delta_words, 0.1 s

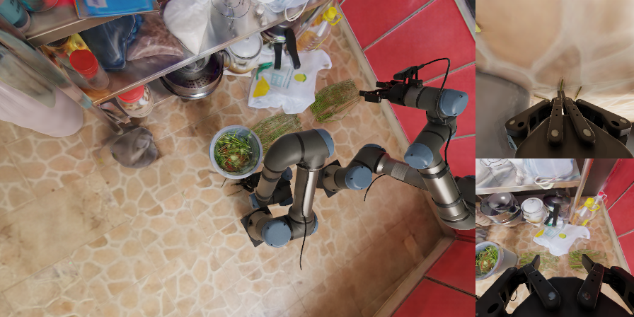R 740 822 366, -25 86 45, 88 1 47, 88. L 343 1384 -22, -62 76 -18, 28 0 -96, 2. Camera 1404, 24 97 9, 97 -24 0

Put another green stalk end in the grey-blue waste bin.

L up 4 tipaway 0 close 1
